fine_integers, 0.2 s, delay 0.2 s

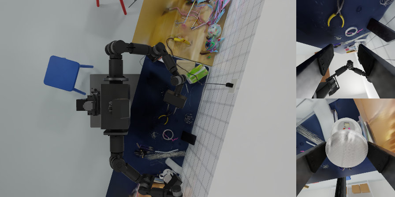R 371 -591 155, -11 10 -99, -65 -76 0, 70. L 390 -57 171, -20 -79 -58, 88 -40 25, 46. Camera 176 91 1990, 2 -3 -100, 100 -1 2
37063,-59093,15458,-28888,10571,2216,6968,39028,-5653,17089,20240,11274,-8193,4581

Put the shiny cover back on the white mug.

37474,-59345,15093,-28947,10508,2194,6377,39032,-5655,17091,20238,11276,-8193,4620
